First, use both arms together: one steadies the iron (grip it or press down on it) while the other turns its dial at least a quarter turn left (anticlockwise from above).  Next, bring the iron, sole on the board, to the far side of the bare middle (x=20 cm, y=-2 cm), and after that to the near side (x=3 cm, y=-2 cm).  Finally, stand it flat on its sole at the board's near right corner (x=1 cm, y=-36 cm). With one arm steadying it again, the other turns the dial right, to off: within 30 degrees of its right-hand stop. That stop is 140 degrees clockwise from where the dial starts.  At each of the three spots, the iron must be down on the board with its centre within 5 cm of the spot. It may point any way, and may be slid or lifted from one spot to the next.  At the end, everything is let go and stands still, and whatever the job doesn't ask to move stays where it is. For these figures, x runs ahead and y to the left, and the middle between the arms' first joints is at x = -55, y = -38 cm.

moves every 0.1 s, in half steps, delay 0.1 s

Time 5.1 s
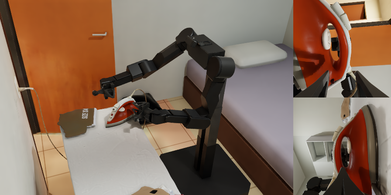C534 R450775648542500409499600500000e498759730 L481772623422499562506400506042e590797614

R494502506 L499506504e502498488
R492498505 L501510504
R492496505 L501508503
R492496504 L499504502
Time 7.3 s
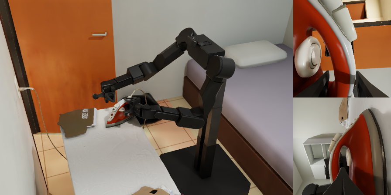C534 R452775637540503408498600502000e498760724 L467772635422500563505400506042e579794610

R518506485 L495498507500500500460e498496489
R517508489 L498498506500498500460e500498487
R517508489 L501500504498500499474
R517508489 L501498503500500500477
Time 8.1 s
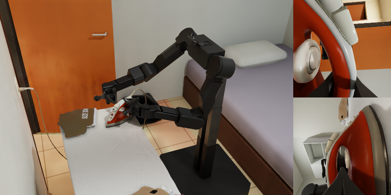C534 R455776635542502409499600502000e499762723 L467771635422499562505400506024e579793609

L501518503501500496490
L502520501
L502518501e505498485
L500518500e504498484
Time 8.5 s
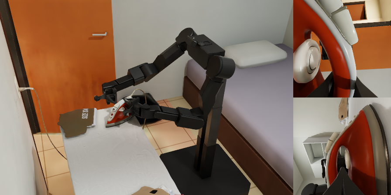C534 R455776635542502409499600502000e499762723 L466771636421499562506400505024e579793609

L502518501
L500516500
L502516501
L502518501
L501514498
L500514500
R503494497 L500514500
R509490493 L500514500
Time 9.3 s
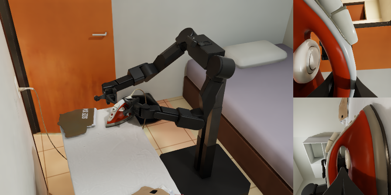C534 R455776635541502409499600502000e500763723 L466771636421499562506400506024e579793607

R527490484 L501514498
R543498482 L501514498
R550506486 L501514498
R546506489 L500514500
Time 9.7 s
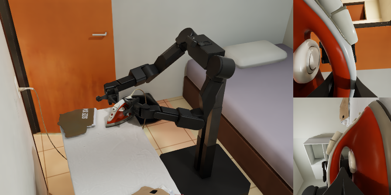C534 R460775631541501409500600501000e502765724 L466771636421499562506400506024e579793607

R530516494 L500514500
R515530499 L501514498
R497530497 L500514500
R486528493504500495500 L500514500
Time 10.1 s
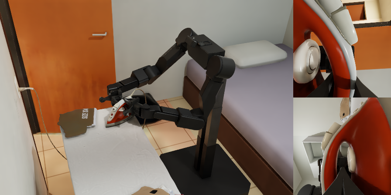C534 R463778630541501409498600500000e504768723 L466771636421499562506400506024e579793607

R481516487 L500514500
R478518484506502496500 L500514500
R480518484506502496500 L501514498
R482518485506500496500 L500514500
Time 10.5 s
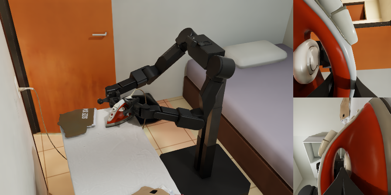C534 R460777628541500409497600499000e502765719 L466771636421499562506400506024e579793607

R483518483505500498500 L500514500
R483518483505502498500 L501514498
R487502495506500496500 L501514498
R486484508506500496500 L500514500
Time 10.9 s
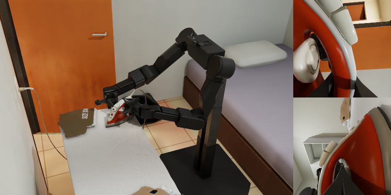C534 R457777625541500409499600499000e500762716 L466771636421499562506400506024e579793607

R492482523 L500514500
R500484534 L500514500
R512490538 L500514500
R526504533 L500514500
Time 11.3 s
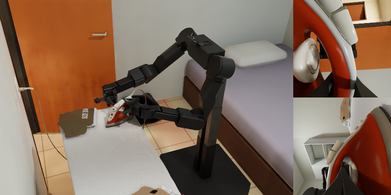C534 R457774628541501409499600501000e500763719 L466771636421499562506400506024e579793607

R541506517 L500514500
R546500502 L500514500
R532510499 L500514500
R516526502 L500514500
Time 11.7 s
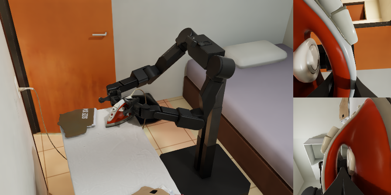C534 R464776629541500409499600500000e504768724 L466771636421499562506400506024e579793607

R496528501 L501514498
R486530497 L500514500
R483518489 L500514500
R480516486505500498500 L500514500
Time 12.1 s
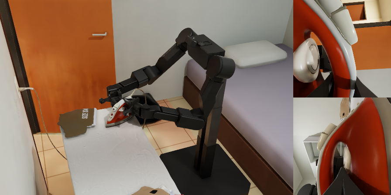C534 R462778630541500409498600498000e503767722 L466771636421499562506400506024e579793607

R482518485505500498500 L500514500
R483518483506502496500 L500514500
R485516484506500496500 L500514500
R487514484505500498500 L500514500
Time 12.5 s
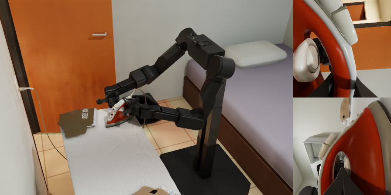C534 R458777627541499409498600498000e501764718 L466771635421498562506400506024e579793607

R486500493506500496500 L502514501
R487484506505500498500 L501514498
R485484522 L500514500
R486486531 L500514500
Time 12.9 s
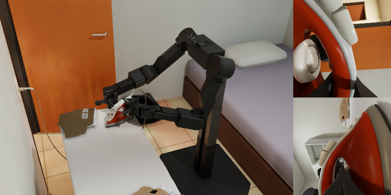C534 R457777626541500409501600500000e500763717 L466771635421498562506400506024e579793607

R483490536 L500514500
R485492531 L500514500
R489492524 L500514500
R490490522 L500514500
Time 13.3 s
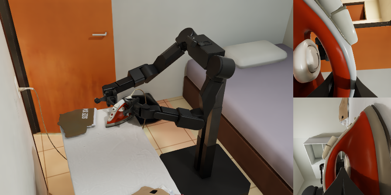C534 R456777631542501409500600501000e499762719 L466771635421498562506400506024e579793607

R490490522 L500514500
R489490524 L500514500
R489490524 L500514500
R489492517 L502514501
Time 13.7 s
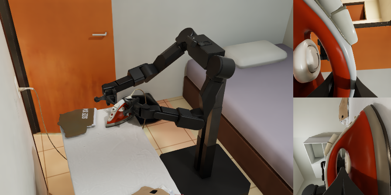C534 R455776633542502409499600501000e499762721 L466771635421498562506400506024e579793607

R491492512 L500514500
R493494508 L500514500
R493492508 L500514500
R493492508 L500514500
R493494508 L500514500
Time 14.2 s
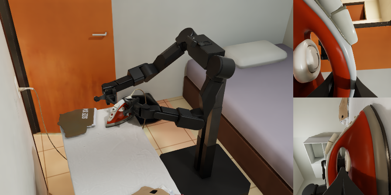C534 R454776634542501409500600501000e499762722 L466771636421498562506400506024e579793607

R495496509 L500514500
R496496505 L500514500
R499496502 L500514500
L500514500
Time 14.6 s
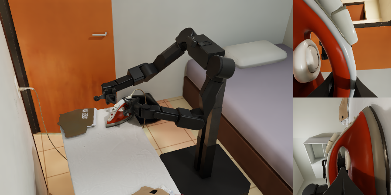C534 R454776635541501409499600501000e499762722 L466771636421498562506400506024e579793607

L500514500
L500514500
L500514500
R496500505503504499500 L500486500
R494500506503506499500 L500456500
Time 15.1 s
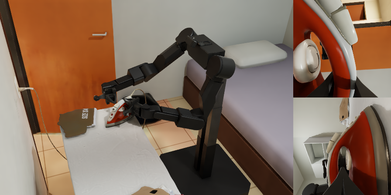C534 R453775635540502408500600502000e499762723 L466771636421500562504400506024e578793607

R489500513503510497500 L497438484500496500490
R486506516505516493500 L495426468500492506490
R491508520504514495500 L486424444498486512490
R493508519504512495500 L478426420498480516490e482484468
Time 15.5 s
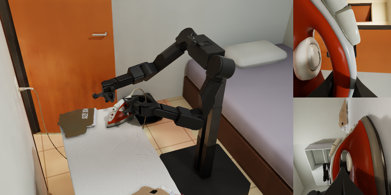C534 R450775638531504405502600505000e500762727 L466771633420507560495400505024e577792605

R496506511501510496500 L479426424498482518490e481484470
R500504506501506498500e515518505 L477426430498484518490
R500508506501506496500 L472426430498482518490
R501506503499506496500 L472426426498480518490
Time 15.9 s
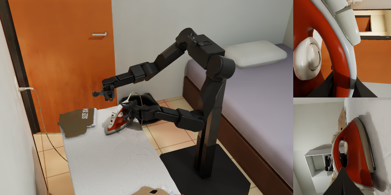C534 R447774640525505403504600506000e501764730 L462771619413507550494400505024e577790601

R507508498 L472424419498480518490
R507506498 L473424416496480518490
R504508499 L471426417496478518490
R504508499 L473424418495478519490
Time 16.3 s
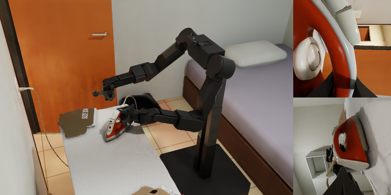C534 R448774640524504403505600506000e502765730 L458771604408508537493400505024e575789598

R504508499 L474424420495480519490
R505508498 L472422419496480518490
R503506499 L472424413496480518490
L473424411494478517490
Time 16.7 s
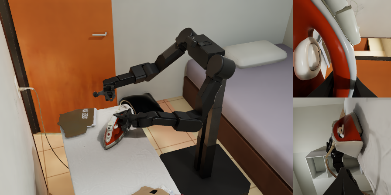C534 R448775640524504403506600506000e502765730 L454771591404508526493400504024e573787596

L472422413494478517490
L474422414496480518490
L472422413494478517490
L473422411494478517490
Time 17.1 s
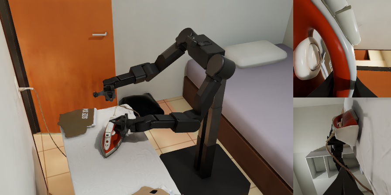C534 R448775640524504403506600506000e502765730 L450771577401508512493400505024e569784593

L475420412494480517490
L475422412494478517490e459470485
L475422412494478517490e458468487
L472422413496478516490
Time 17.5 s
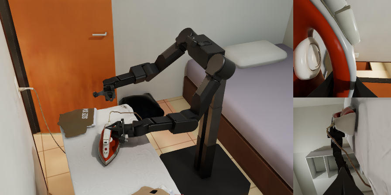C534 R448775640524504403506600506000e502765730 L446771561400507499493400505024e565780590

L469420421495480515490
L471420417492480516490
L476422408492478516490
L477424406495478515490
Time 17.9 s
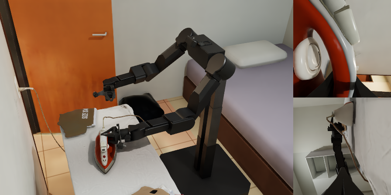C534 R448775640524504403506600506000e502765730 L442771548401507486493400505025e560775587

L477424423495482515490
L480434439493486512490
L482442449493488512490
L488458464495492513490
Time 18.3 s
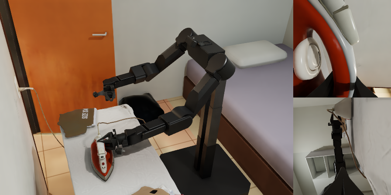C534 R448775640524504403506600506000e502765730 L439772538403505477493400505025e556769583

L493470474496496511490
L495472483497498509490
L497480486497498508490
L500488487498496506490
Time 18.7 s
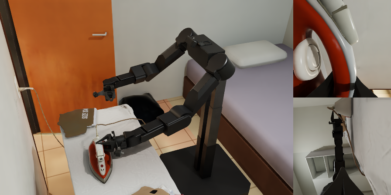C534 R448775640524504403506600506000e502765730 L438772536403501476497400507024e554767581

L500492487
L500496489
L501504492
L501508492
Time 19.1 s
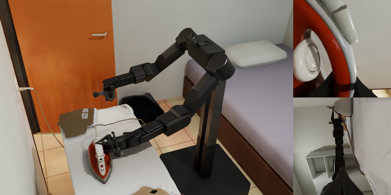C534 R448775640524504403506600506000e502765730 L438772535403499476499400508024e554766581

L503514492
L505514493
L504510495
L504506495
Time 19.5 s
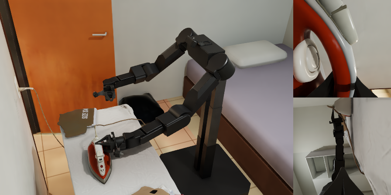C534 R448775640524504403506600506000e502765730 L437772535403498476500400508024e553765581

L504508495
L504508495
L504506495
L504506495
L504506495
L504506495
L504480495
L504452495
L518434502499502502490
L528420510497506508490
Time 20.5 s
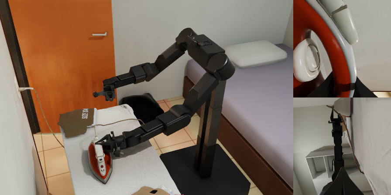C534 R448775640524504403506600506000e502765730 L439771535403506476493400504024e555768581

L547418517493510512490
L560420522493514514490
L552420515492510516490
L553420511491508518490
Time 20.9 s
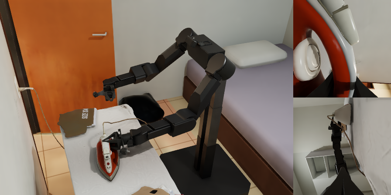C534 R448775640524504403506600506000e502765730 L449771540402509484491401504024e564776583

L560420517492512516490
L563422519491512518490
L564422517491512518490
L567422520491514518490
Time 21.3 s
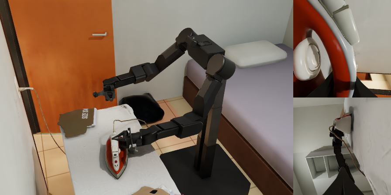C534 R448775640524504403506600506000e502765730 L461771545401508494492400503024e575782585

L565422520489514517490e540520508
L565424520489512517490e539520510
L565424521491512518490
L551426523491512518490
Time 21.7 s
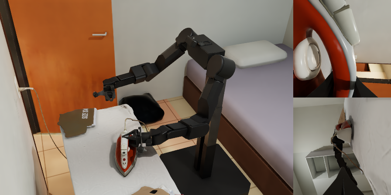C534 R448775640524504403506600506000e502765730 L474771550400507505493400503024e585787586

L538436512489506517490
L533446508492506516490
L524462504490504516490
L511474500491500514490
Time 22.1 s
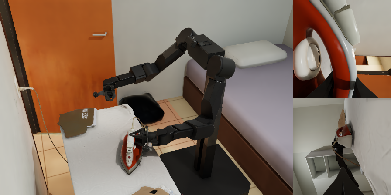C534 R448775640524504403506600506000e502765730 L480771552401505510496400505024e591789587

L501476498494500511490
L501484498497500508490
L501492498498500506490
L501496498
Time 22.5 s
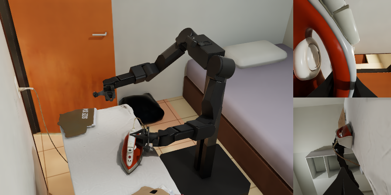C534 R448775640524504403506600506000e502765730 L480771552401502510499400508024e592789587

L500500500
L500502500
L499506502
L501512503
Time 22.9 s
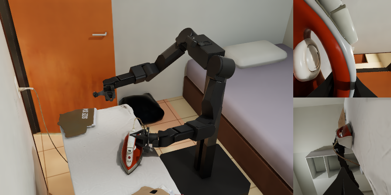C534 R448775640524504403506600506000e502765730 L480772552400500510501400509024e592789587

L501512503
L501510503
L501510503
L502508501
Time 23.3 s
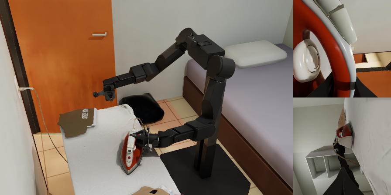C534 R448775640524504403506600506000e502765730 L480772552401499510502401510024e592789587

L501510503
L501510503
L501510503
L501508503
L501510503
L502482501
L501454503
L498436518502504501490
L495422532498508506490
L488422557494516511490
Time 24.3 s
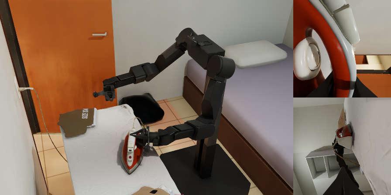C534 R448775640524504403506600506000e502765730 L481771553401507510494400504024e592789587

L480422578493522514490
L480422573492520516490
L481422574493520519490
L481422580495522519490
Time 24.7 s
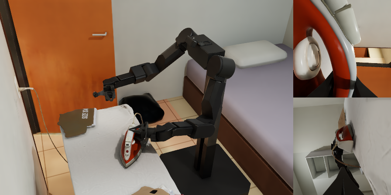C534 R448775640524504403506600506000e502765730 L478771565403509522492400504024e591789588

L479424586495524519490
L480424591492524521490
L479424588493524519490e463500520
L479424586495524519490e460500522
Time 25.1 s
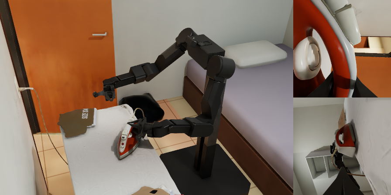C534 R448775640524504403506600506000e502765730 L476771580408508537493400505024e588790590

L475422585497522520490
L477422585495524519490
L475422585495522519490
L475422585497522520490
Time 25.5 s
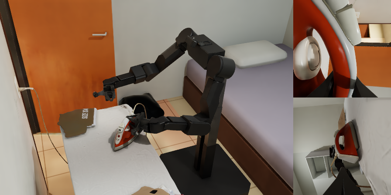C534 R448775640524504403506600506000e502765730 L473771594413508549494400505024e585790593

L477424587497524520490
L476424583497524520490
L476424583497524520490
L475424585499524521490
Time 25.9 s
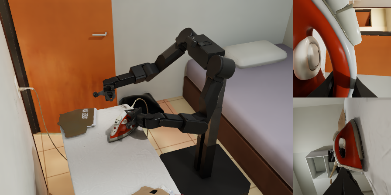C534 R448775640524504403506600506000e502765730 L470771609421507561495400506024e581790596

L476424583499522519490
R501500496 L475426585499522519490
R503500492 L477426585499524521490
R505500493 L478430571499520519490
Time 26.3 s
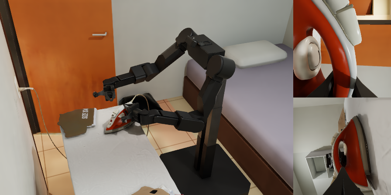C534 R448775640524504403506600506000e502765730 L468771623431506572497400505024e576789598

R509502486 L481438557499516519490
R514504480 L484448545499514519490
R520506473 L486462531500508517490
R521508471 L490476522501504515490
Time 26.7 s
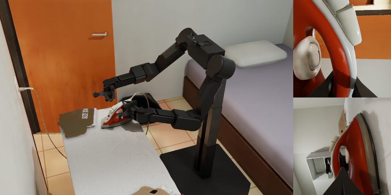C534 R448776639522504403506600505000e503766729 L466771630436504576501400505024e572788600

R518504481 L496476518500504511490
R514500486 L496488516502504507490
R512500490 L496496516502504507490
R512500490 L499504515
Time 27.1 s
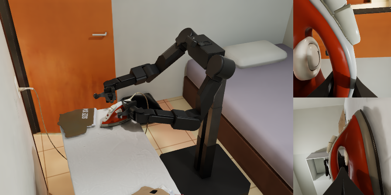C534 R449776637522504403507600505000e503767728 L465771630436501577505400506024e572788600

R513500488 L499508515502502501490
R513500488 L499510515
R512500490 L499512515503504499490
R509500493 L501518515
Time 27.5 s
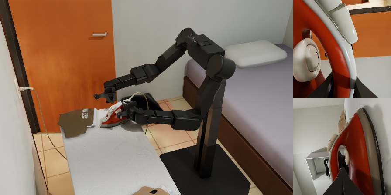C534 R450776636523504403506600505000e503767728 L465771630436499577507400506024e572788600

R504500495 L501524515502502494490
R503500497 L501524515502502494490e503500497
L503524516502504494490e503500497
L505524517500504494490
